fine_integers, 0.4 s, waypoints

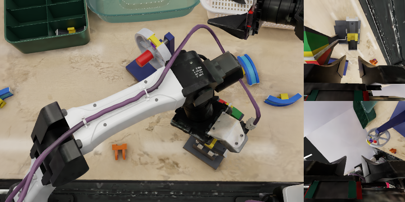R 387 -120 317, 39 87 -29, -46 -9 -88, 54. L 198 -92 123, -22 -28 -94, -81 58 2, 42. Camera -2 -2 848, 33 1 -94, 1 -100 -1
38722,-12000,31710,-17139,7383,-181,5391,19813,-9151,12339,12908,-24914,2081,4202

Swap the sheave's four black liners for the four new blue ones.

38683,-11913,31740,-17188,7342,-81,5404,20132,-8202,14282,13023,-24614,2324,4170
